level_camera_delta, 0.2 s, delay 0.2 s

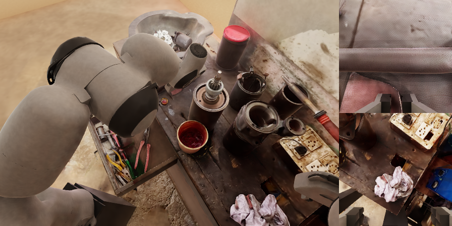R 358 455 13, -1 100 -1, 89 0 -46, 76. L 67 744 567, -15 97 19, 83 2 56, 11. Camera 770, 1 88 48, 100 -1 0

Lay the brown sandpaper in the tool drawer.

R500499500500500500502 L499476498500500500489
